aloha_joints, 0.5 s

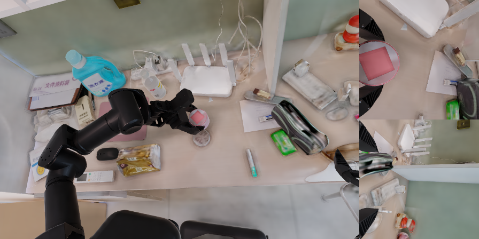R joints 8 -13 -56 -139 -4 55 77, 375 -437 221, 89 38 -27, 40 -92 1, 94. L joints -76 37 -73 -103 69 68 -9, 489 20 77, 21 -48 -85, -91 -41 0, 76. Camera 160 -202 939, 34 31 -89, 11 -95 -29
[-1.331, 0.648, -1.267, -1.800, 1.203, 1.188, -0.150, 0.80, 0.133, -0.230, -0.970, -2.422, -0.063, 0.966, 1.340, 1.00]

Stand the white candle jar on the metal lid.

[-1.260, 0.705, -1.224, -1.935, 1.315, 1.213, 0.009, 0.37, 0.133, -0.230, -0.970, -2.422, -0.063, 0.966, 1.340, 1.00]
